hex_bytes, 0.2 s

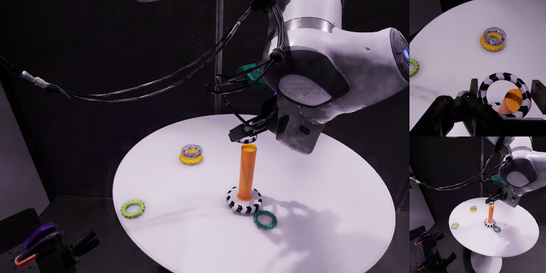R 91 279 523, -43 64 63, 82 -2 58, 61. Camera 525, 0 48 87, 100 0 0

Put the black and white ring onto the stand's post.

7F582A8237F97FB80677A
